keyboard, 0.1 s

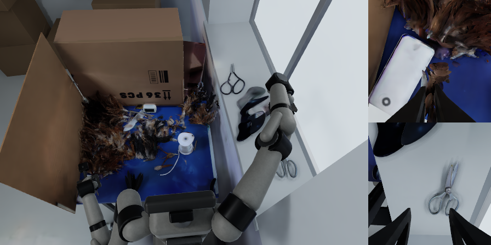R 410 867 562, 1 100 -9, 99 0 13, 43. L -502 1173 375, -21 88 43, 93 3 37, 10. Camera 1282, -1 85 53, 100 1 0

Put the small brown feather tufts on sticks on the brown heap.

L> a3 f1 w22 k1 e3 x10
